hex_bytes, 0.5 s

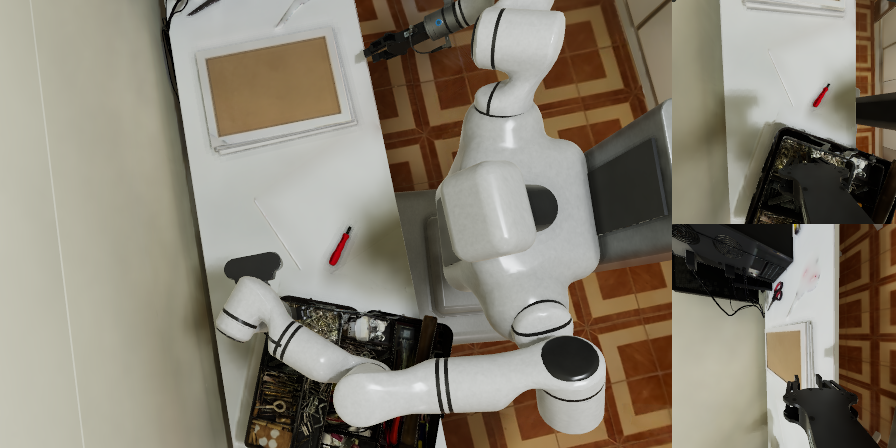R 86 1211 580, -83 53 -18, 52 85 11, 37. L -83 1157 -8, 16 99 -3, 97 -15 17, 13. Camera 1301, 0 99 15, 100 0 0

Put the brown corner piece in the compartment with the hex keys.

80080080080080080066572182E616848816803FFF
